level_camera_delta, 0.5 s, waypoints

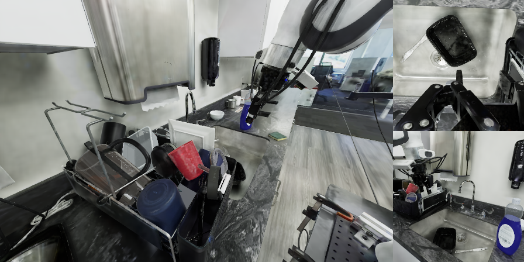R 193 183 447, -21 97 14, -56 0 -83, 50. Camera 438, -1 46 89, 100 2 0

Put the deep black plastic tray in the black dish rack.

R504666626486448510501
